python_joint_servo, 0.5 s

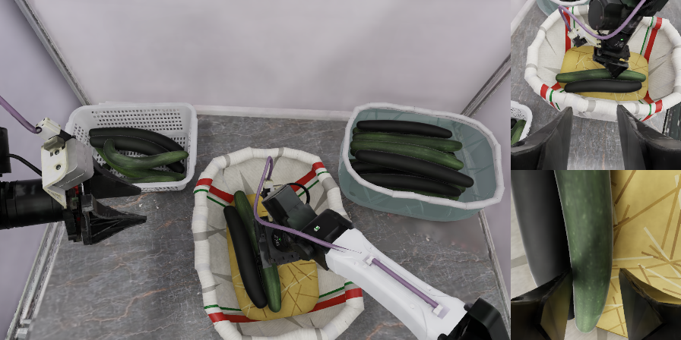R joints 40 104 82 -44 -6 27, 284 -19 113, 23 35 -91, 28 -92 -28, 46. L joints 6 89 119 -89 68 56, 280 190 414, 29 -90 -32, -95 -31 3, 43. Camera 70 20 888, 49 -1 -87, 0 -100 1
right.servo_j([0.689, 1.810, 1.423, -0.767, -0.108, 0.474])
right.gripper.move(0.046)
left.servo_j([0.108, 1.548, 2.076, -1.561, 1.187, 0.983])
left.gripper.move(0.043)

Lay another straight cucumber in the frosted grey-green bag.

right.servo_j([0.700, 1.884, 1.464, -0.776, -0.106, 0.447])
right.gripper.move(0.045)
left.servo_j([0.108, 1.548, 2.076, -1.556, 1.187, 0.983])
